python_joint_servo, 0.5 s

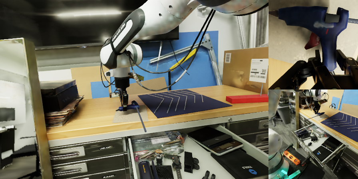R joints 16 42 0 -76 0 120 -70, 716 206 48, 2 1 -100, -100 7 -2, 31. Camera 73 357 298, 92 -31 -23, -33 -94 -7
arm.servo_j([0.278, 0.736, 0.000, -1.321, -0.006, 2.097, -1.223])
arm.gripper.move(0.031)

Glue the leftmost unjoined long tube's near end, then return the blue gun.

arm.servo_j([0.277, 0.727, 0.001, -1.295, -0.006, 2.037, -1.226])
arm.gripper.move(0.000)
